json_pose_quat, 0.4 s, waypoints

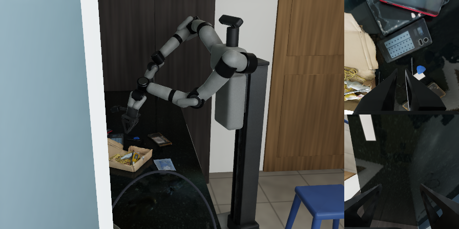R 291 -381 128, -3 0 -100, 100 0 -3, 90. L 494 -119 65, 23 -13 -96, -64 -76 -5, 18. Camera 935 1691 827, -33 -88 -34, -94 35 0
{"right": {"position": [0.291, -0.381, 0.128], "rotation": [0.010, -0.708, -0.706, 0.009], "gripper": 0.090}, "left": {"position": [0.494, -0.119, 0.065], "rotation": [0.024, 0.930, -0.342, 0.132], "gripper": 0.018}}

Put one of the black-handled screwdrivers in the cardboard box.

{"right": {"position": [0.292, -0.382, 0.128], "rotation": [0.008, -0.711, -0.704, 0.008], "gripper": 0.089}, "left": {"position": [0.481, -0.145, 0.040], "rotation": [0.039, 0.944, -0.300, 0.129], "gripper": 0.019}}
